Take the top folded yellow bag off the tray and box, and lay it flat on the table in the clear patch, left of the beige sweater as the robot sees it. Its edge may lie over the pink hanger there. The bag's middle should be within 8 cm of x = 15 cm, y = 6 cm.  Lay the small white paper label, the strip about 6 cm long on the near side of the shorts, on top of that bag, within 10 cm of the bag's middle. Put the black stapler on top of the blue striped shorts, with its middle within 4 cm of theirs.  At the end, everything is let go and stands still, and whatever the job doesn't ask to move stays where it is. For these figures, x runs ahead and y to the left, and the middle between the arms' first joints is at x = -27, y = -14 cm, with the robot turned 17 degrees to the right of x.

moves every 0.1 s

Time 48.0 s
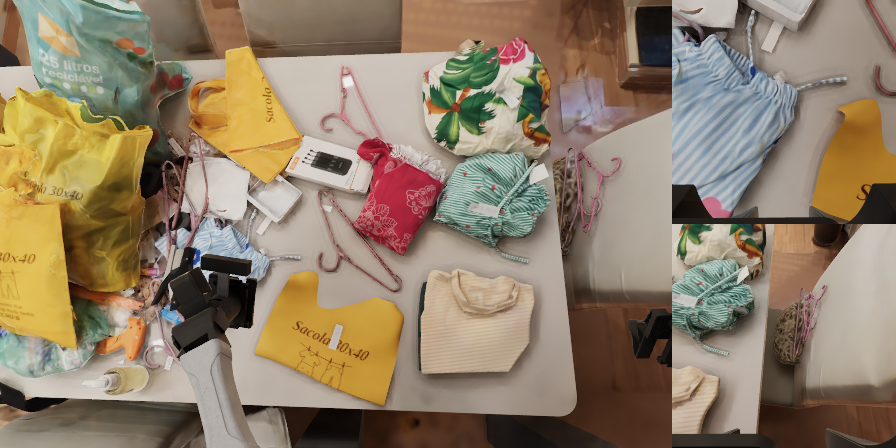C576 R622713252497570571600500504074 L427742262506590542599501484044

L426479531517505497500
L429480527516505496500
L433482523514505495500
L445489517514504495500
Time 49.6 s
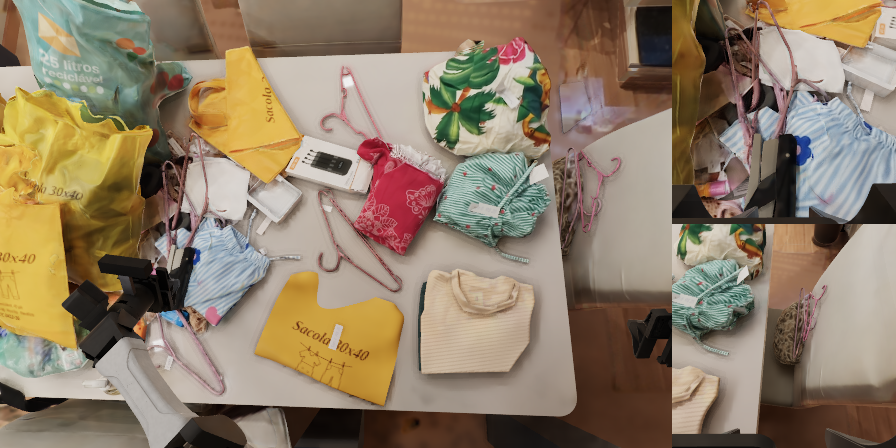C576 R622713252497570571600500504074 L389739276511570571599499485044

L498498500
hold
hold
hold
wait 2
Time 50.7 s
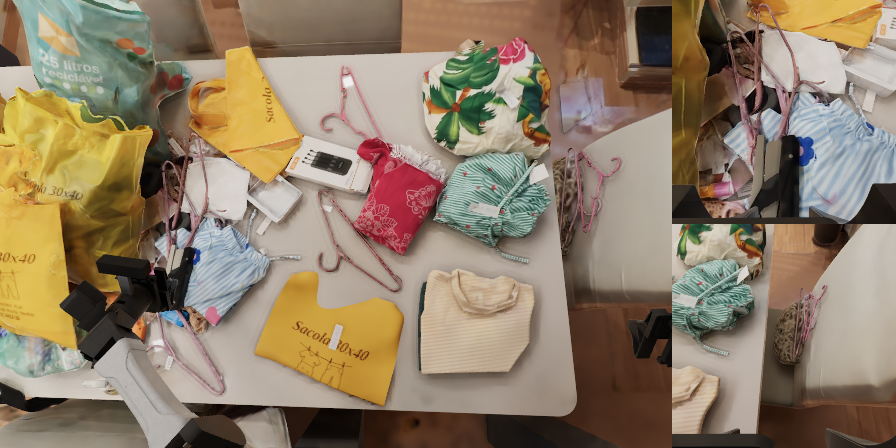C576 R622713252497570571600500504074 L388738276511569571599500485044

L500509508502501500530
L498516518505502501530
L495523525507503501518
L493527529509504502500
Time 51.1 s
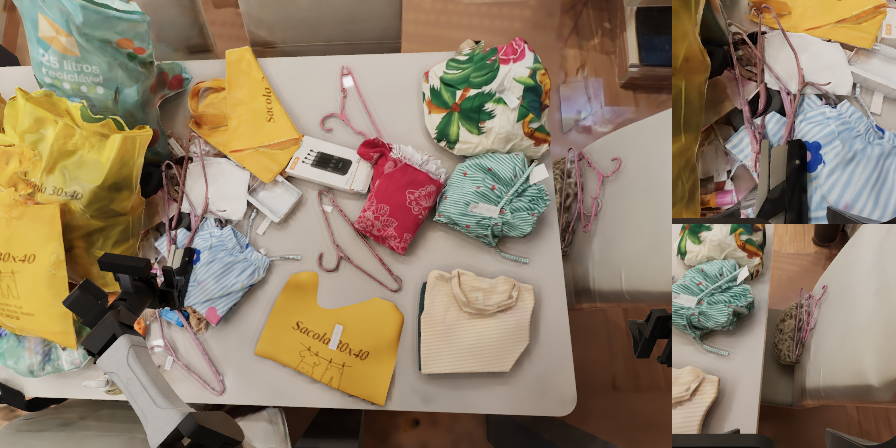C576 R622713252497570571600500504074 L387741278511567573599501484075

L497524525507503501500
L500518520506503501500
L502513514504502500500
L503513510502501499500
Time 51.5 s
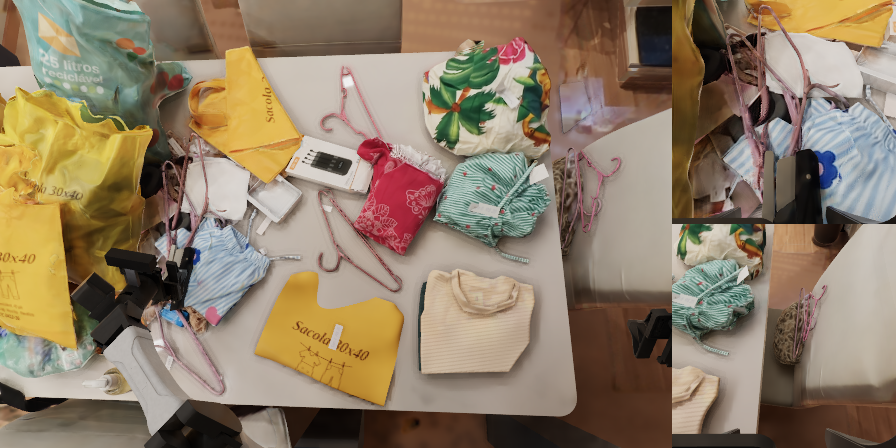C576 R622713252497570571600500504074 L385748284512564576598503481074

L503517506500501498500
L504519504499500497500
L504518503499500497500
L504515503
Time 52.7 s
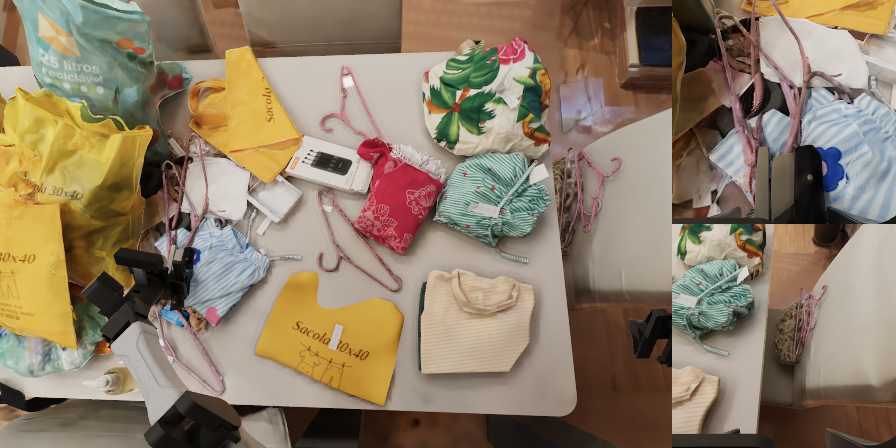C576 R622713252497570571600500504074 L386756285515565575598500481074

hold
hold
hold
hold
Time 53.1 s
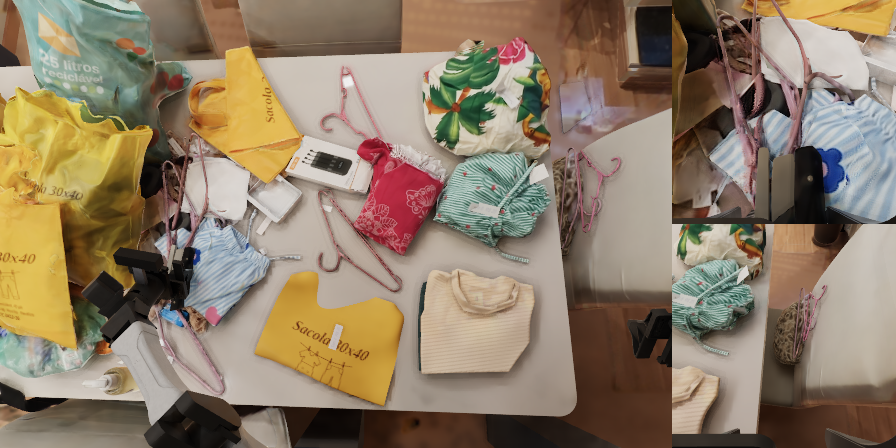C576 R622713252497570571600500504074 L386756285514565575598500481074

L501500499500500499470
L501500499500500499470
L499500499499500500483
L499500499499500500487
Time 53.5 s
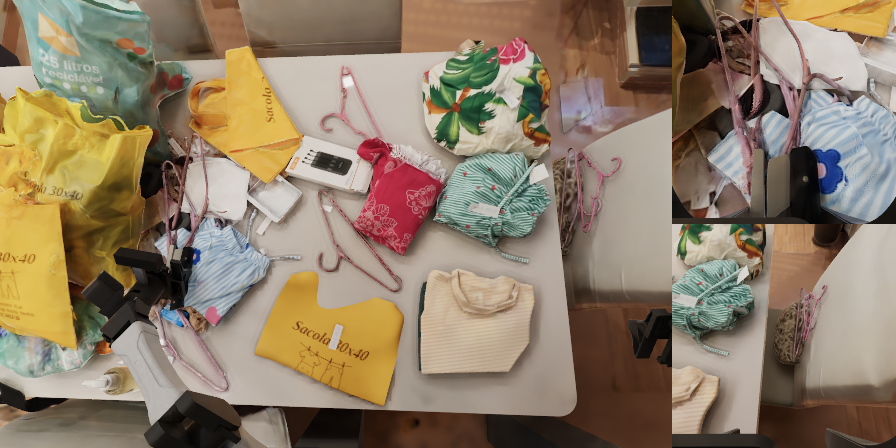C576 R622713252497570571600500504074 L386756285515564575598499481058

L499500499499500500487
L499500499499500500487
L499489499501500501490
L498478500502500503490
L498465501504500505490
L497452501506500507490
L497445502507500508490
L496439502508500509490
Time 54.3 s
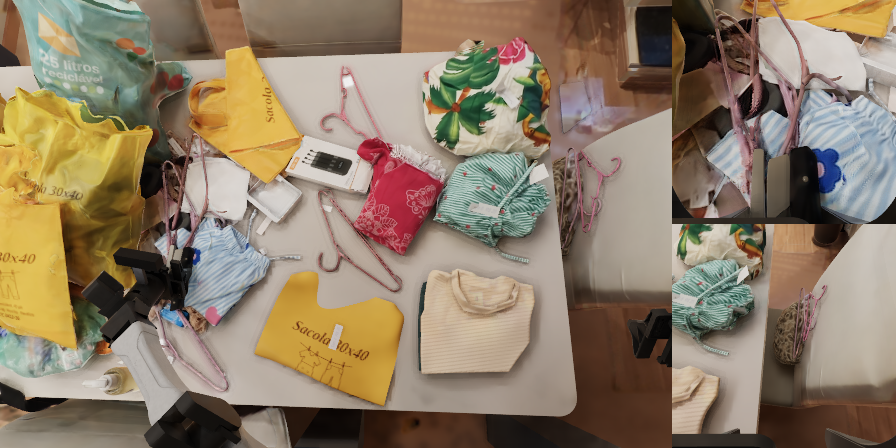C576 R622713252497570571600500504074 L387755285515564575598499481058

L495440503508500509490
L495444504508500509490
L495449504508500508490
L494451504508500508490
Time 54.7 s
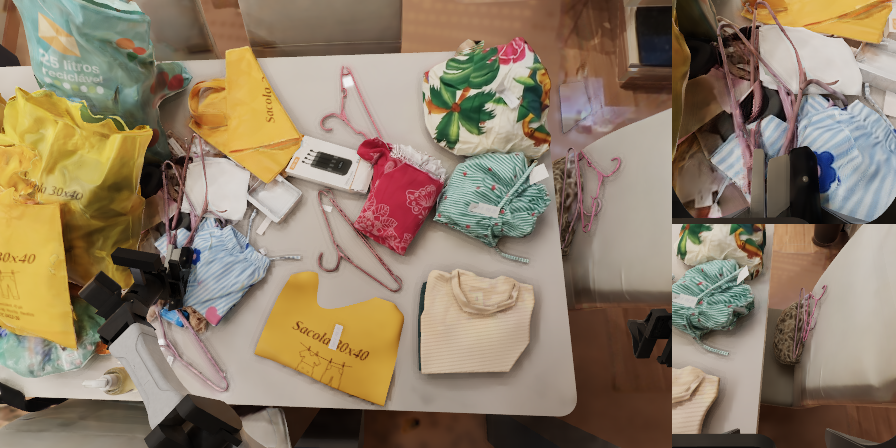C576 R622713252497570571600500504074 L387752284515564575598499481058

L494452504508500508490
L494452504508500508490
L495454504507500508490
L496462504506500507490
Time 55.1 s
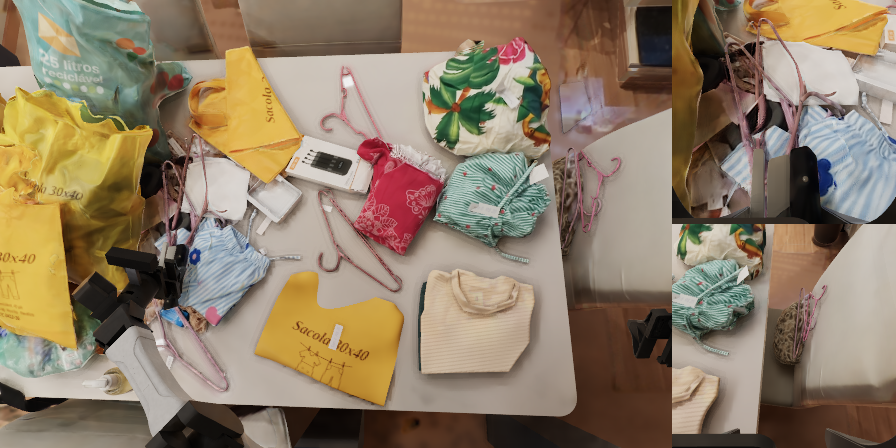C576 R622713252497570571600500504074 L387747285513562577598503481058

L496475503504500505490
L496490502502500503490
L498502501
L499507500
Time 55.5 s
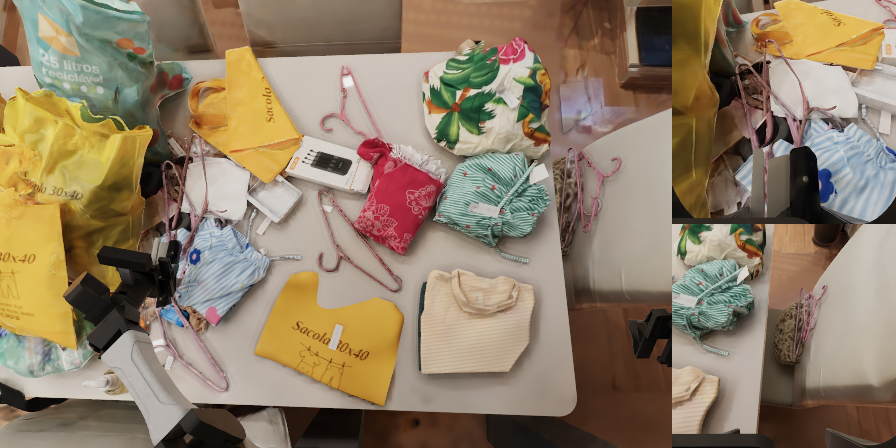C576 R622713252497570571600500504074 L386739286510559580598508482058

L499507500
L499507500
L499506500
L499506500
L499506500
L499506500
L499506500
L499506500
L513506505498500498490
L527507509496500497490
L545508515493500495490
L559505519492500493490
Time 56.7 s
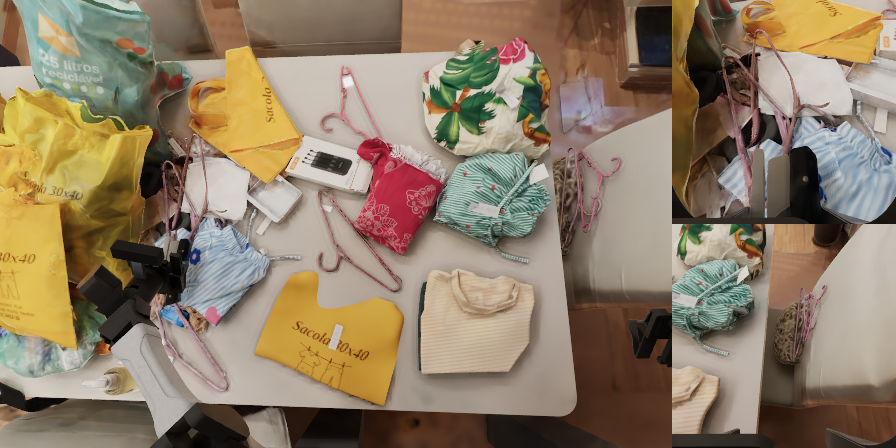C576 R622713252497570571600500504074 L392743288512563576598506480058

L556498518493499493490
L547494513494498494490
L529495504496496496490
L517499497496495497490
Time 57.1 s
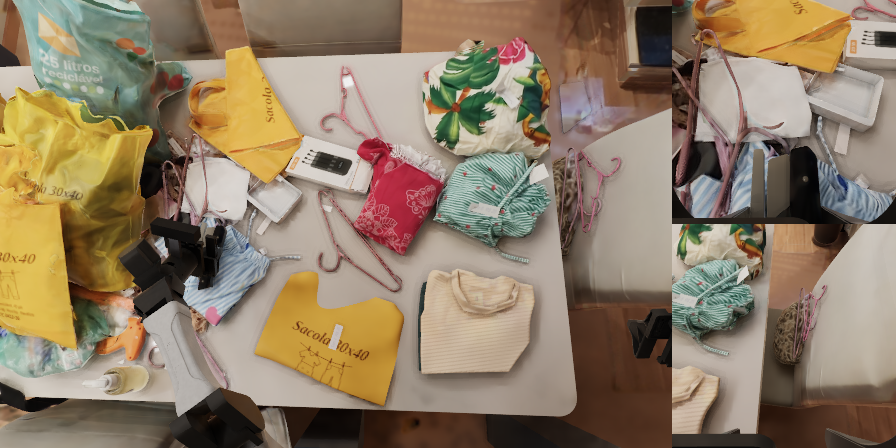C576 R622713252497570571600500504074 L408747295518568571597500476058

L506504493497494498490
L502506496498495500490
L501505498499496501490
L500505500
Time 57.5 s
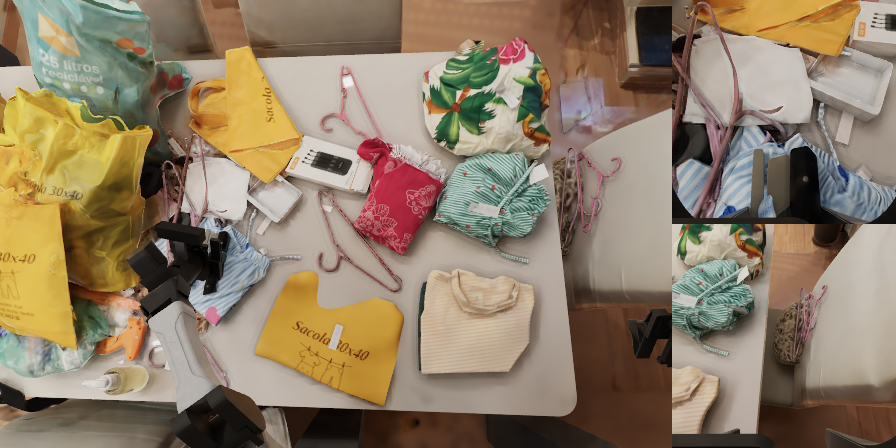C576 R622713252497570571600500504074 L408752293516571569598499479058

hold
L502497501
L502497501
L502497501
L502497501
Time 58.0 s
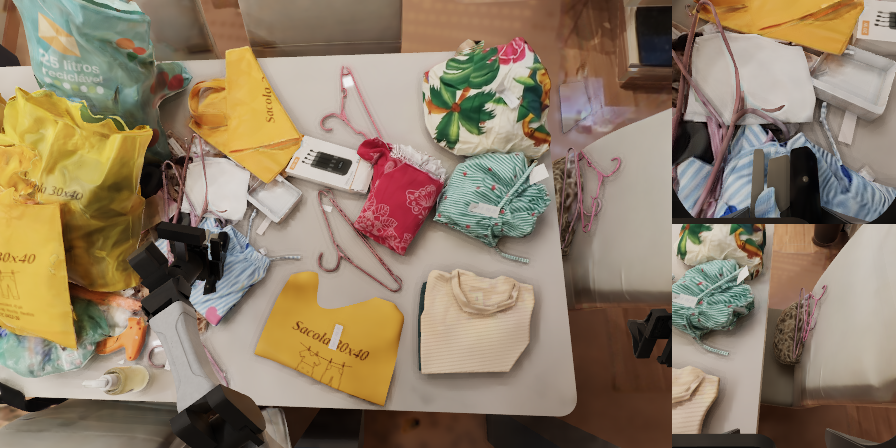C576 R622713252497570571600500504074 L408752293515571569598499480058

L502497500
L502497500
L502497500
L503498500
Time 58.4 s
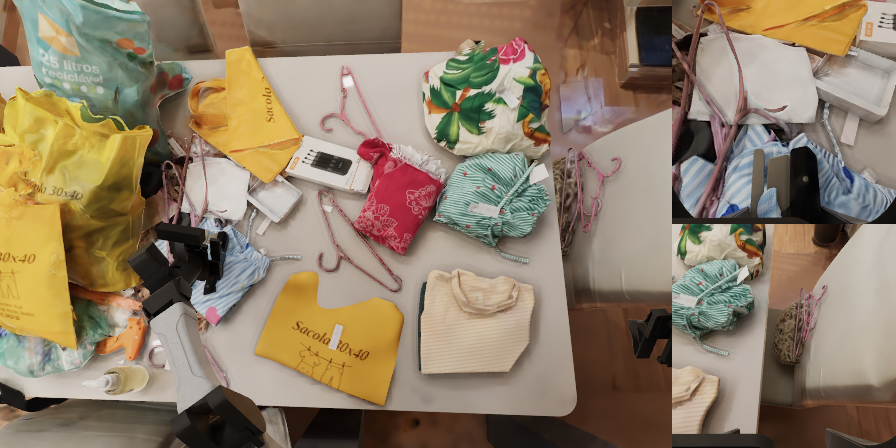C576 R622713252497570571600500504074 L408752293513570570598499482058

L503498500
L503498500
L503498500
L503498500
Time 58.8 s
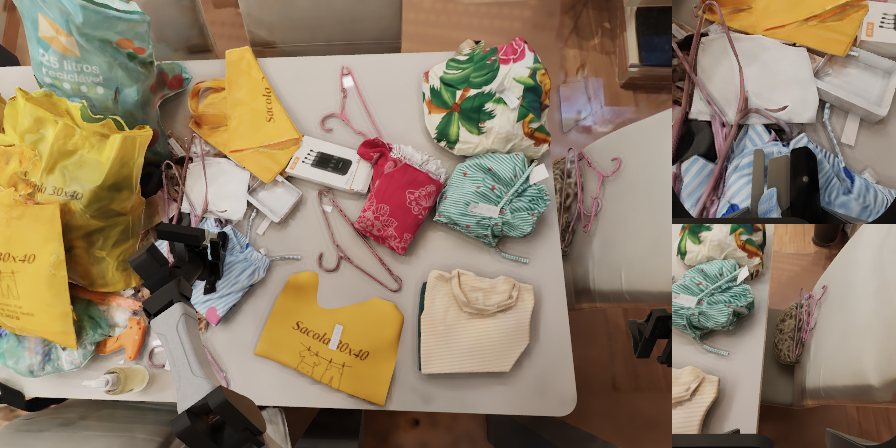C576 R622713252497570571600500504074 L408752293513570570598500482058

L503497500500501499517
L503497500500501499517
L502496500500501499514
L500497499
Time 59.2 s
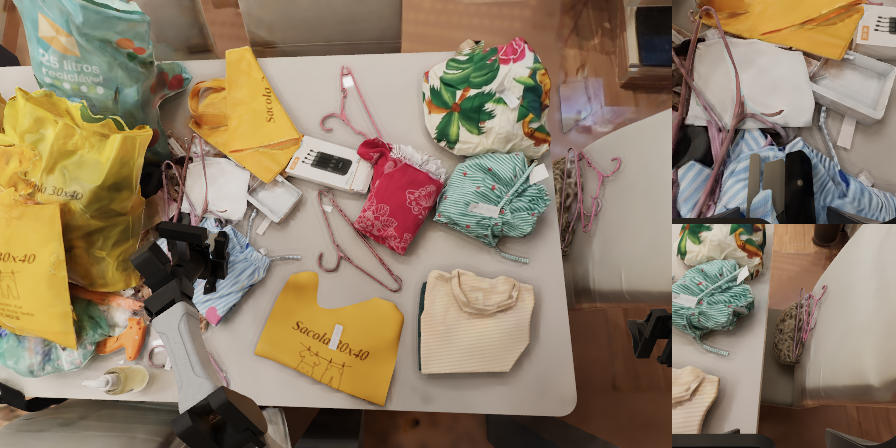C576 R622713252497570571600500504074 L409751294513570570598500481075

L498488498501500500500
L498478499503500501500
L498466497506500503500
L499458495507500504500
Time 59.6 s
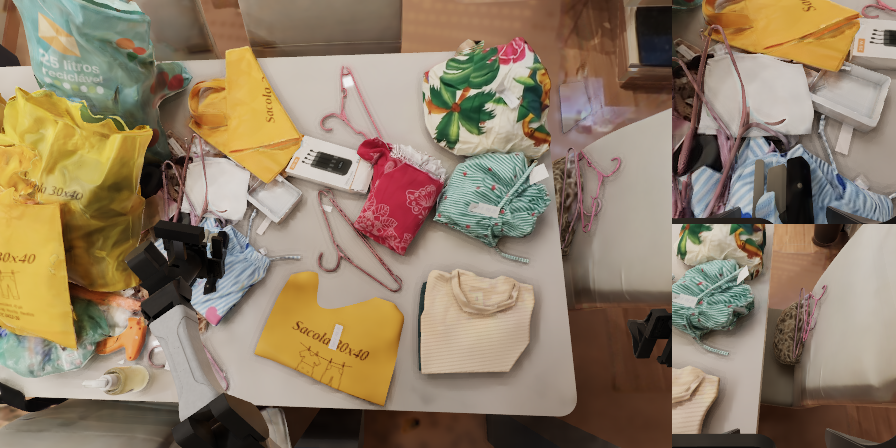C576 R622713252497570571600500504074 L409744294511567573598504481074

L505462480503497502500
L510471467498495499500
L514483451493492496500
L515491442489489494500
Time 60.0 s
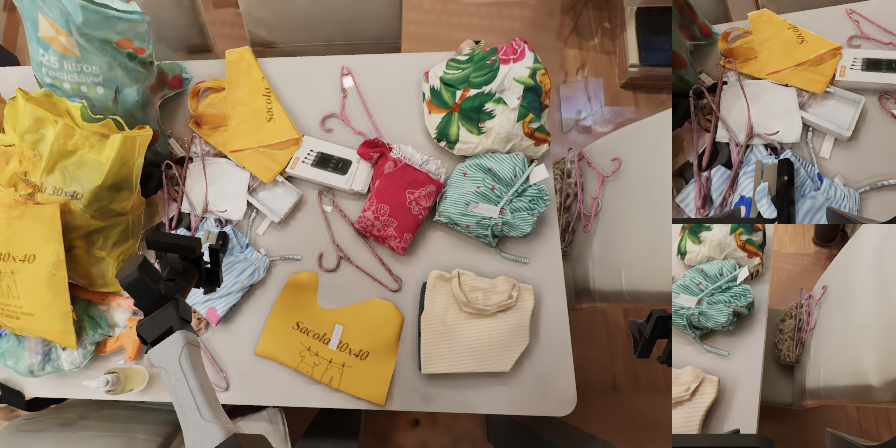C576 R622713252497570571600500504074 L414728287508563578598507484074

L515499441486489493500
L512503445486489493500
L506509454487490494500
L503514460487491494500
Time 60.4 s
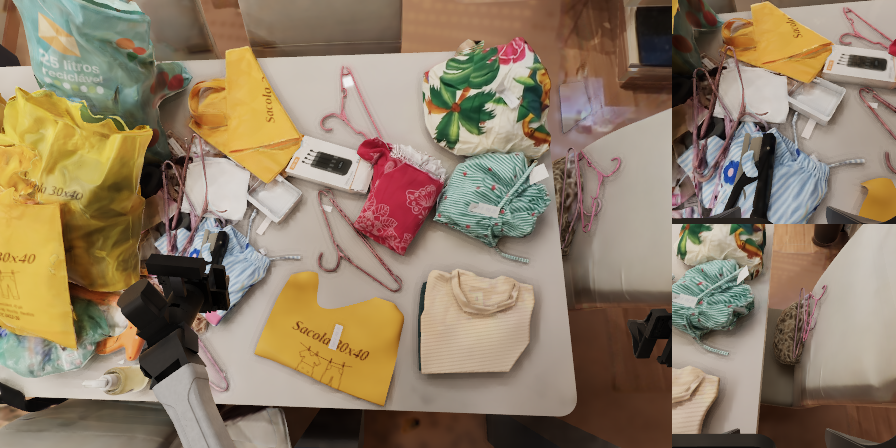C576 R622713252497570571600500504074 L419721275504565575599504491074

L499519471488493495500
L497520479489495495500
L496521483490496496500
L496520484491496496500
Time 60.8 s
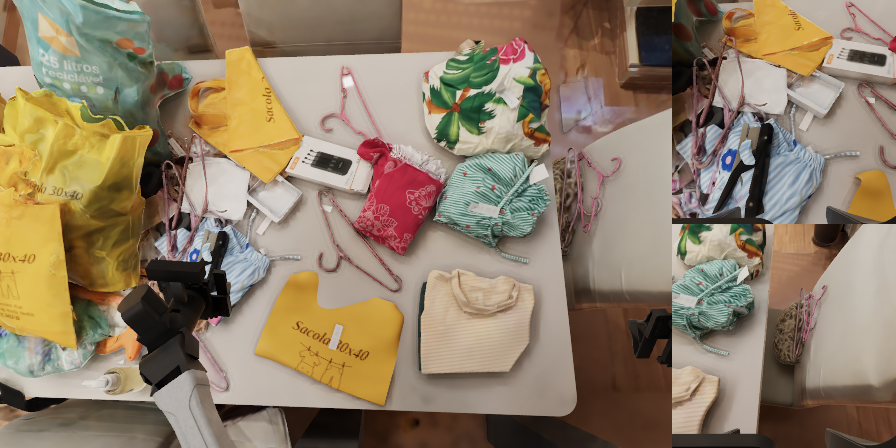C576 R622713252497570571600500504074 L420721272504567574600503492074

L495519485492496496500
L495519485492496496500
L496518487492497497500
L498514492494498498500
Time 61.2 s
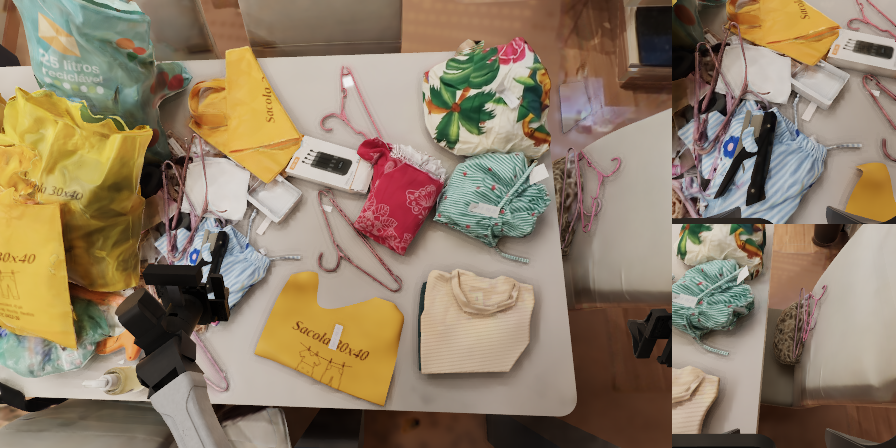C576 R622713252497570571600500504074 L419724269503571571600501496074

L500511497496500498500
L500509500
L500508502
L499506502
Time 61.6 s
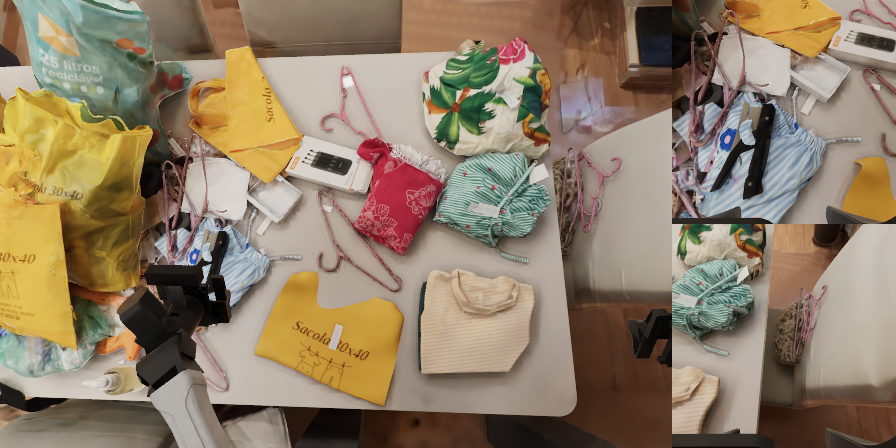C576 R622713252497570571600500504074 L419726268503573569600499496074

L499503502
L499499502
L499498502
L499498502
L499498502
L499498502
L499498502
L499497502
L500497502
L500497502
L500497502
L500497502
L500497502
L500497502
L500497502
L500497502
L500497502
L500497502
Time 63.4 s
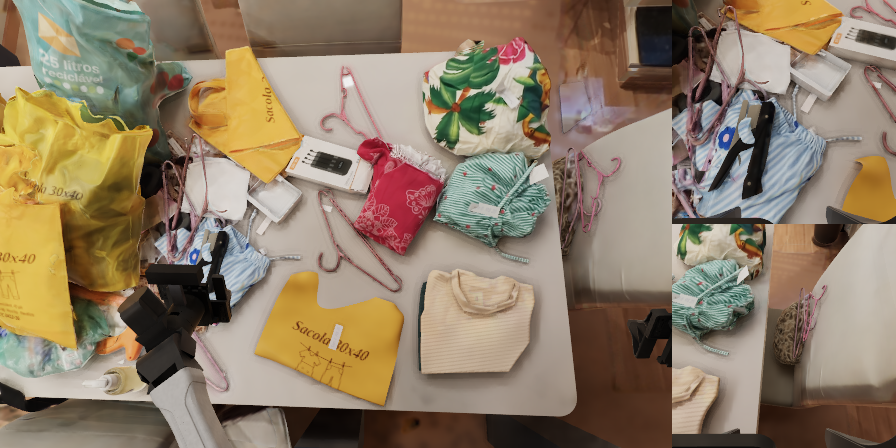C576 R622713252497570571600500504074 L419727268504573568600498496074

L500498502
L500499501
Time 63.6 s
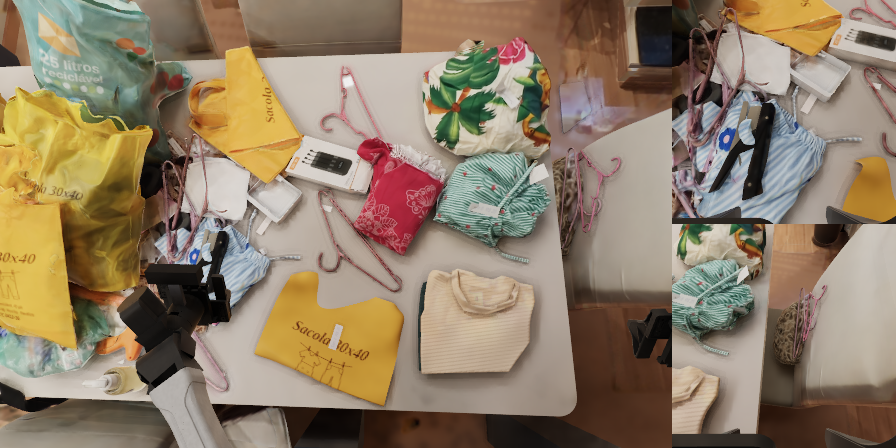C576 R622713252497570571600500504074 L419726268504573568600498496074

done
